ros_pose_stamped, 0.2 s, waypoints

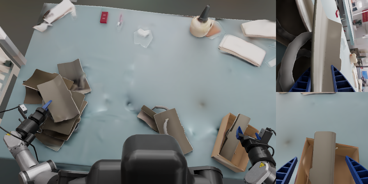R 265 -564 204, 78 -19 -60, -33 -93 -13, 89. L 447 504 126, 88 -33 -35, 21 -39 89, 32. Camera 13 16 1252, 41 -1 -91, 0 -100 1
right_pose: {position: {x: 0.2650, y: -0.5637, z: 0.2039}, orientation: {x: 0.876, y: -0.180, z: 0.448, w: 0.019}}
right_gripper: {position: 0.0886}
left_pose: {position: {x: 0.4467, y: 0.5037, z: 0.1258}, orientation: {x: 0.738, y: 0.362, z: 0.390, w: 0.414}}
left_gripper: {position: 0.0322}

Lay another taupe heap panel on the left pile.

right_pose: {position: {x: 0.2651, y: -0.5638, z: 0.2038}, orientation: {x: 0.876, y: -0.180, z: 0.447, w: 0.019}}
right_gripper: {position: 0.0893}
left_pose: {position: {x: 0.4341, y: 0.5093, z: 0.1348}, orientation: {x: 0.738, y: 0.362, z: 0.390, w: 0.414}}
left_gripper: {position: 0.0319}
